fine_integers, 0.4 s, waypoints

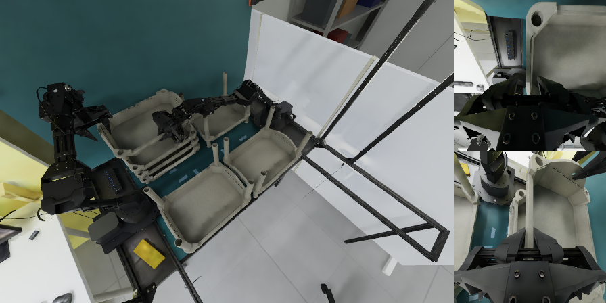R 108 203 270, 29 69 -66, 89 5 45, 11. L 219 390 330, 0 0 -100, 5 -100 0, 50. Camera -451 275 867, 43 -36 -83, -63 -77 0
10800,20308,27043,-16629,-21097,-11662,1054,21857,38965,32959,-31377,-840,-39,4966

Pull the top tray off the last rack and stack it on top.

10809,20307,27041,-16637,-21095,-11662,0,22020,38837,32895,-31459,-711,-111,3232
